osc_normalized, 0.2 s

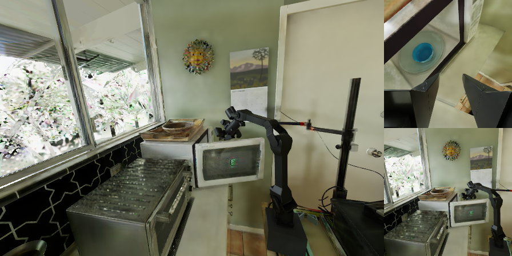R 324 -290 286, 58 -35 -74, -70 -68 -23, 37. Camera 150 659 597, 37 -90 -22, -93 -36 -7

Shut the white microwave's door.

[-0.237, 0.158, 0.206, -0.161, -0.008, -0.025, 0.40]
